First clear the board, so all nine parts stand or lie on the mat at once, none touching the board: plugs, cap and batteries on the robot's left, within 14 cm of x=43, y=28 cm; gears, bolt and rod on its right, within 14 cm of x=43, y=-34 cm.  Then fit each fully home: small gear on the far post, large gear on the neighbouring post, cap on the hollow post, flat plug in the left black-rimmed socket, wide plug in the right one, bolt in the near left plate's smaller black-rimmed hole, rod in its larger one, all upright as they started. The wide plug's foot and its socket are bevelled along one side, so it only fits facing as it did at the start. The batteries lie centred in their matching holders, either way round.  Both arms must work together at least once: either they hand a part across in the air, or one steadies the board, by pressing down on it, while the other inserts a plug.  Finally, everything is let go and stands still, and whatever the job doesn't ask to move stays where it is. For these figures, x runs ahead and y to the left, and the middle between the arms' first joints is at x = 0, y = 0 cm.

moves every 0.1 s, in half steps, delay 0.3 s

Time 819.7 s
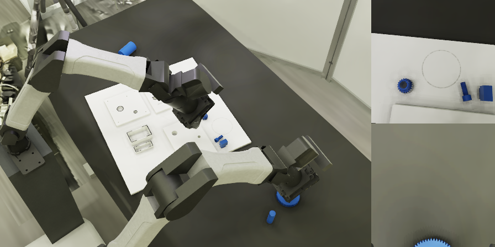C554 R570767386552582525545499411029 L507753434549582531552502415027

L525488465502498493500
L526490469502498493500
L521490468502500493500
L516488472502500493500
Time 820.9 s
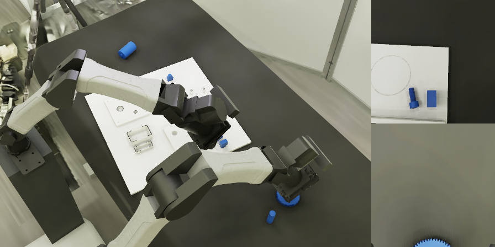C554 R570767386552582525545499411029 L517756419554579530548501412027

L487508500
L487506500
L487504500
L489500499
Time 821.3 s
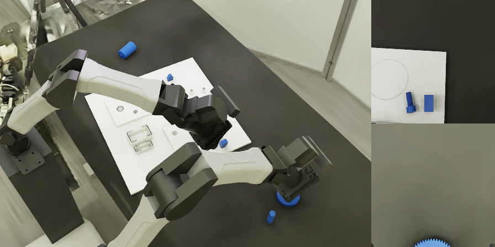C554 R570767386552582525545499411029 L518757419555578530548500412027

L495492497
L499486498
L502484499
L502484499
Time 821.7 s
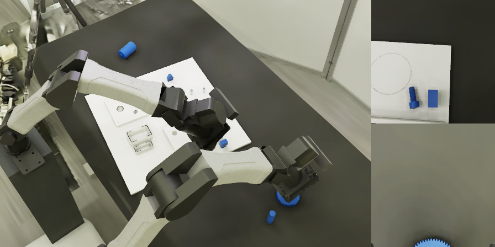C554 R570767386552582525545499411029 L517759419553579532549502413027

L502486499
L502486499
L500486500
L502486499
L513486508
L528484516
L546482527
L560490531500502494500
L554520538
L529548531501504510500
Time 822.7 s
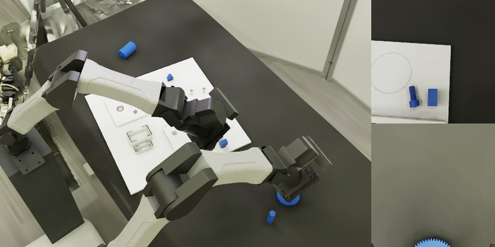C554 R570767386552582525545499411029 L518756419554578532549501413027

L519562521500506513500
L516560512497506511500
L518554509497506509500
L516552512498504507500
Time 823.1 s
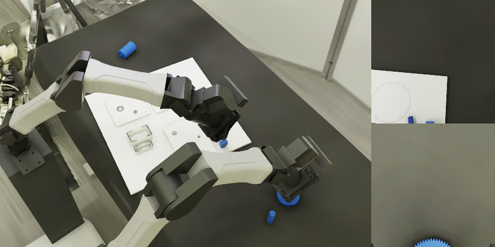C554 R570767386552582525545499411029 L525752424557575533550499414027

L510546512498504507500
L509548510498502507500
L507554508499502509500
L507558508499502509500
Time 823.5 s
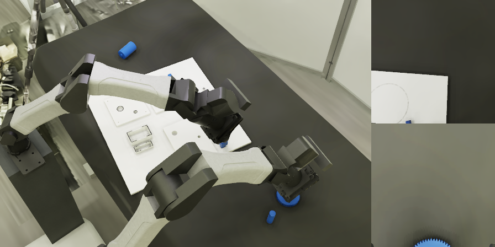C554 R570767386552582525545499411029 L526755424557576532549500413027

L509558508499502509500
L507552508498502507500
L507546508498502507500
L505544509498504507500
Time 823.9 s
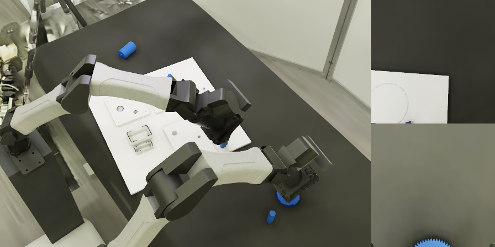C554 R570767386552582525545499411029 L527757424556576532549500413027

L503544510498504507500
L502544508499502509500
L499542509499502509500
L499530504498502507500
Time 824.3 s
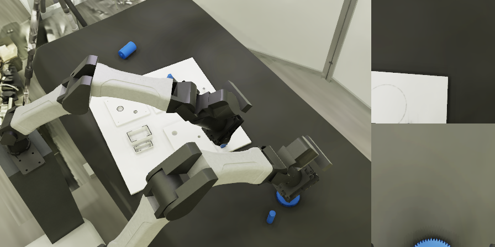C554 R570767386552582525545499411029 L527758424557576532549499413027

L502506499
L504490499
L506486498
L504490499
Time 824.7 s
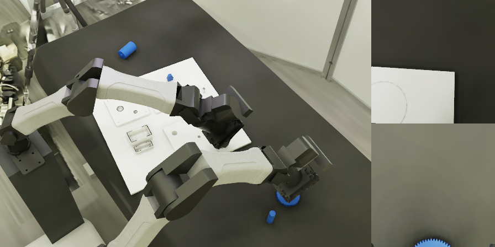C554 R570767386552582525545499411029 L527765426553579531549501413027

L502494499
L500496500
hold
hold
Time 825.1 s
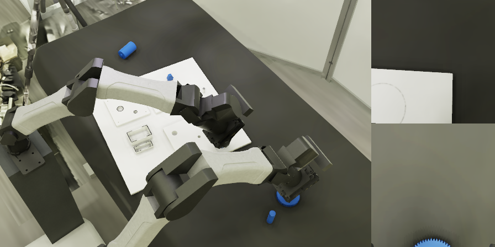C554 R570767386552582525545499411029 L527764425554579530548500412027

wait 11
L500498500500500500473
L500500500500500500473
L500498500500500500487
L499500498500500500491
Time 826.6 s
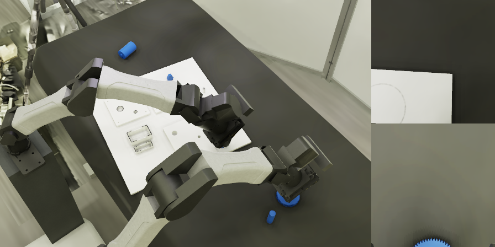C554 R570767386552582525545499411029 L527764425554579530548500412020

L500500500500500500491
L500500500500500500492
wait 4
R500498500500500500521 L500492500
R500496500500500500521 L502484499501500497491
R502492499501500497520 L504474499500500494492
R503486501 L504464499500500492491
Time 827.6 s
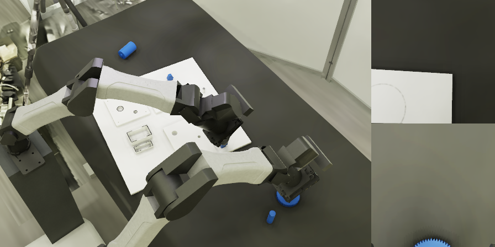C554 R570767386552582525545499411029 L527763425554579530548500412009

R503478501503500495500 L503438501501500491491
R504470501505500494500 L501414502503500489492
R505462503504500492500 L486396515504498486491
R505454503505500490500 L476382531504496480492
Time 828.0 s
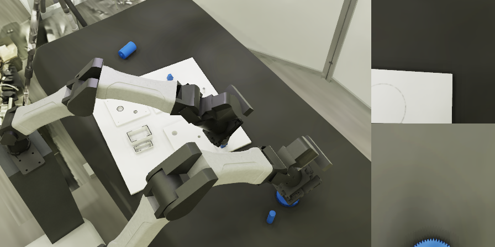C554 R570767386552582525545499411050 L527763425554579530548500412009

R507448502505500490500 L464384539505494482492
R500436500505500490500 L450420554505490488492
R492428496505500490500 L440460563505490494492
R486422494504500492500 L427490567504490501492
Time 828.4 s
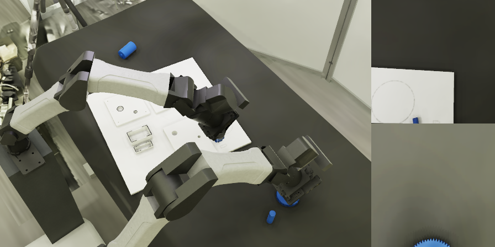C554 R570767386552581526545499411050 L524754426556577530548499412009

R486436494503500495500 L445498551503492501491
R468452512505496490500 L447488546502494499492
R448464529507494487500 L445480547503494495492
R431466541508492487500 L433476553501494497491
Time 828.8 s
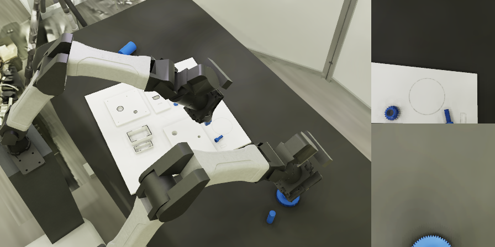C554 R569760386554580527545499411050 L514748435556576534553499415009

R445464545507492489500 L451474543501496496491
R445464545508494487473 L452478542501496496491
R444468543510496484473 L446486542499496496491
R430474545510494486487 L433490546499496498491
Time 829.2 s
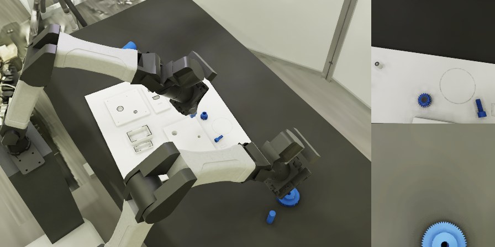C554 R561759389555577531549500413050 L504748443553576537557500418009

R445474538509496489508 L449488539
R444474536509498489500 L451484538499498498492
R442474537510498486500 L447486540499498498492
R430474545510496486500 L435490548499496498491
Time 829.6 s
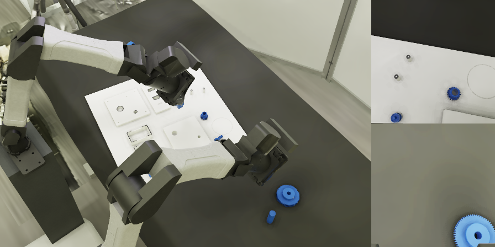C554 R552757396558573537555500416025 L495748451552576539560500420009

R444474536509498489500 L449490539
R446474534509500489500 L449490537499498498492
R444476536511500488500 L447490538499498498491
R432476542513498488500 L435492546499496498491
